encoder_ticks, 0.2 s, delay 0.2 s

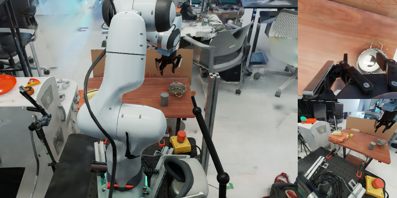R joints -4 27 -8 -108 12 144 139, 662 -131 115, 18 4 -98, 35 -94 3, 61. Camera -554 -116 845, 80 6 -60, 7 -100 0
1998,2358,1953,818,2184,3685,3627,61

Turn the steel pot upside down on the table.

1974,2426,1944,903,2220,3673,3678,62
